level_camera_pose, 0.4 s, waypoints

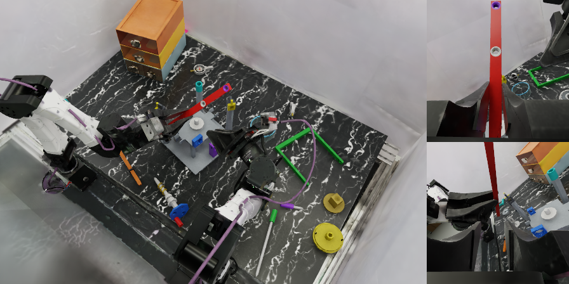R 17 809 534, -60 -15 78, 53 66 53, 37. L -67 810 593, 88 -32 34, 45 40 -80, 18. Camera 1105, 1 85 53, 100 -1 0
R504702384440485578553566553037 L483703398588468534545540420018

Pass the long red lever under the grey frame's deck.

R501699388438483577558556559036 L484701398588465534546537419000
